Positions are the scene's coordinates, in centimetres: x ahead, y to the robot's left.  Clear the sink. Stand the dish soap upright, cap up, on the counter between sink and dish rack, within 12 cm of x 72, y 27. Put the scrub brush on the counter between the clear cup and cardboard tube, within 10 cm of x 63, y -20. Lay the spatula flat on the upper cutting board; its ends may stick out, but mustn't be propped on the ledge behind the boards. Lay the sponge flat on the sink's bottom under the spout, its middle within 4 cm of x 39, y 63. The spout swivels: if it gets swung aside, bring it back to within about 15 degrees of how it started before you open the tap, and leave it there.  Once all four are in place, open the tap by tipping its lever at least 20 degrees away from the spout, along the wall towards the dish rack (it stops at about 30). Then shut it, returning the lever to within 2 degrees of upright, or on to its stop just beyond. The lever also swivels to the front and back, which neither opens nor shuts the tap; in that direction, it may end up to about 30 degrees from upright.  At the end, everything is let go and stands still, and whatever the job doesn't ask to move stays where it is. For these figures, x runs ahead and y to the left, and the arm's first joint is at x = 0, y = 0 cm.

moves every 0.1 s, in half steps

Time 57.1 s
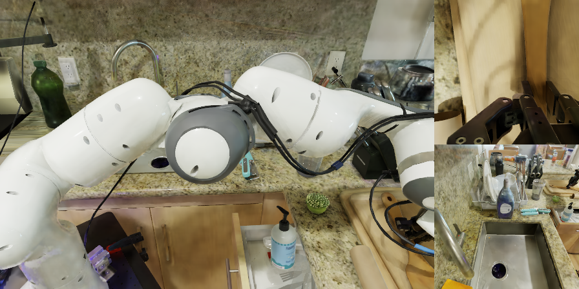C533 R615641362505594533599500484022e494555347

hold
R498496504
R496494504
R494496502
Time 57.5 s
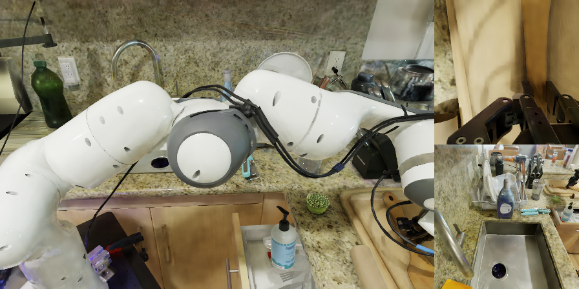C533 R616641363506594534599499484022e494557346

R492500500
R492502500
R494502498
R494500498
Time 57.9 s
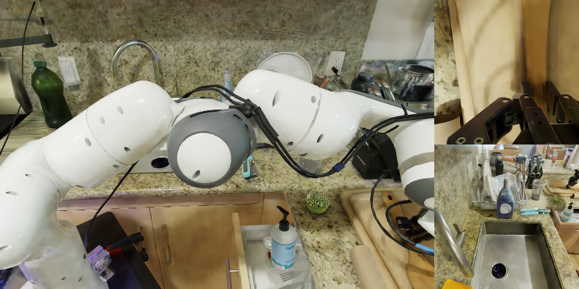C533 R616641363505594534599500484022e494557346

R496500498
R496500498
R496500498498500500524
R496500498498500500524
R496500498498500500524
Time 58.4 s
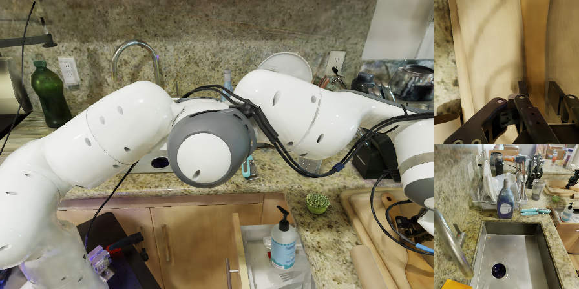C533 R616641363505594534599500484035e494557346

R496500498498500500515
R496500498498500500506
R496500498
hold
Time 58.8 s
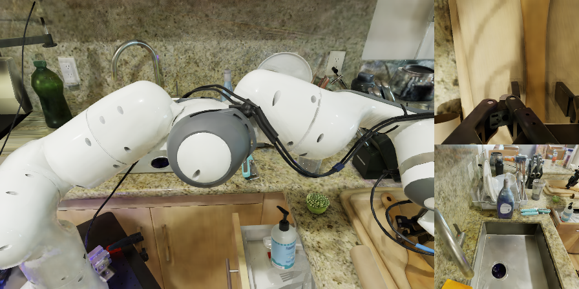C533 R616641363505594534599501484046e494557347

hold
hold
hold
hold
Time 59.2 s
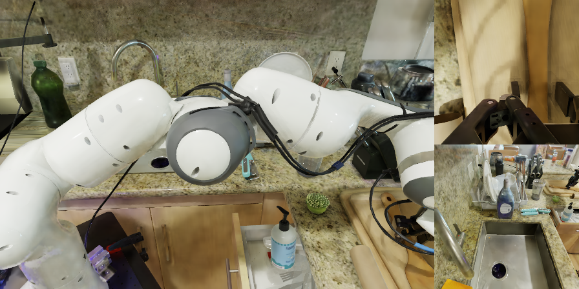C533 R615641363505594534599501484046e494556347

hold
R500482498
R496462498
R482420503498496500500
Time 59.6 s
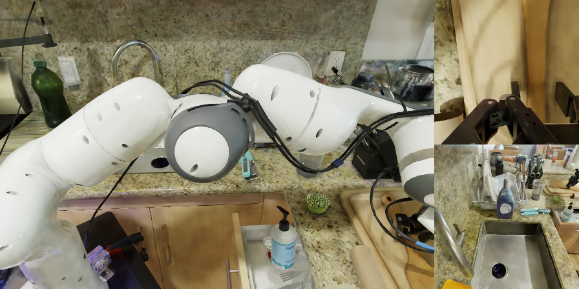C533 R615638363506594533599500484046e493553347

R466384508498492500500
R434386535492474502500
R405402560488456505500
R378444590480432503500
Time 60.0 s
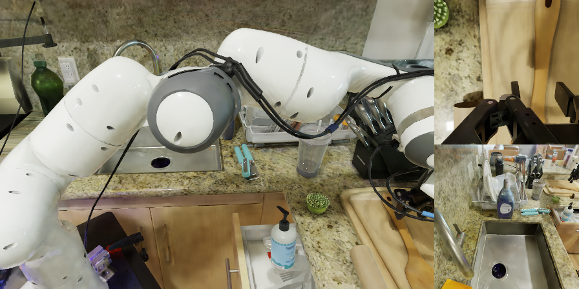C533 R609622368503596529600498497046e487543350

R361476610474416503500
R352498617470406499500
R348504617470404495500
R353500613475402487500
